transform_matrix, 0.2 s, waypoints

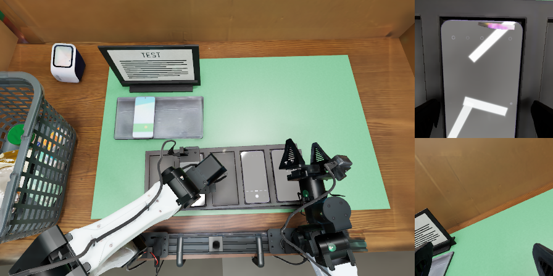R 246 -230 193, 100 4 0, 3 -88 -48, 95. L 189 73 65, 31 0 -95, 2 -100 1, 90. Camera 66 32 791, 33 -1 -94, -3 -100 0
right matrix: 0.015 0.035 0.999 0.246 -0.476 -0.879 0.038 -0.230 0.879 -0.476 0.003 0.193; gripper: 0.095
left matrix: 0.951 0.022 0.309 0.189 0.022 -1.000 0.001 0.073 0.309 0.006 -0.951 0.065; gripper: 0.090

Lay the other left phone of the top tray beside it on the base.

right matrix: 0.014 0.035 0.999 0.246 -0.476 -0.879 0.038 -0.230 0.879 -0.476 0.004 0.193
left matrix: 0.941 0.030 0.338 0.191 0.025 -0.999 0.020 0.075 0.339 -0.010 -0.941 0.066; gripper: 0.091
